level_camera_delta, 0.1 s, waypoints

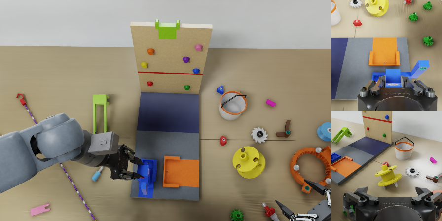R 338 775 143, -44 58 69, 85 2 53, 103. L -71 805 203, 52 85 -3, -5 0 -100, 32. Camera 913, 0 90 45, 100 0 0

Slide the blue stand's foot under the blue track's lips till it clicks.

R500500500499499500500 L500500518500500500468
